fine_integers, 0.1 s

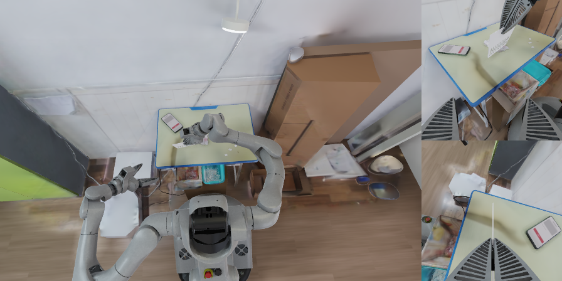R 482 122 165, 15 48 -86, 95 16 25, 1. L 319 324 150, 55 -50 -67, -67 -74 0, 119. Camera -139 -15 1327, 47 -1 -88, -6 -100 -2
48189,12228,16472,-17783,-22382,-7240,107,31911,32445,15040,24549,-9458,10941,11909

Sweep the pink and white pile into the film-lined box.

49533,8663,17267,-19687,-20696,-6587,0,31906,32450,15035,24546,-9466,10944,11909
